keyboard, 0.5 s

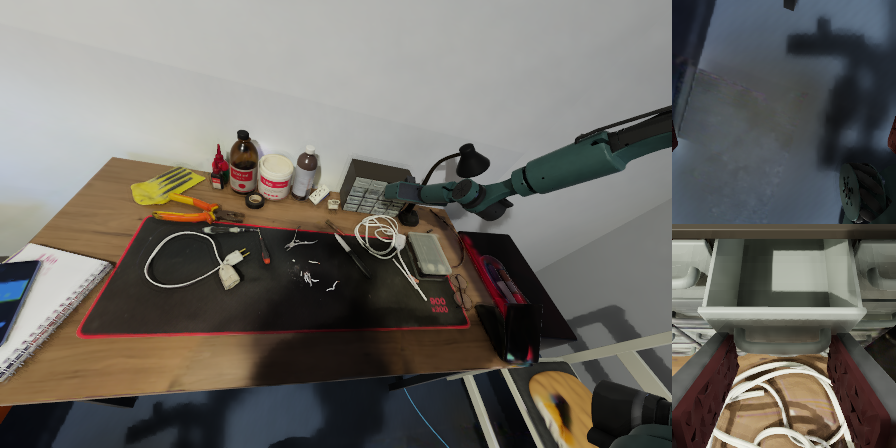R 320 420 557, -6 71 70, 100 0 8, 36. L -397 887 -161, -11 96 27, 92 0 40, 86. Base. Head -28 52. Camera 558, 20 72 67, 96 -27 0

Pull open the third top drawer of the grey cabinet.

R> d2 s26 x16
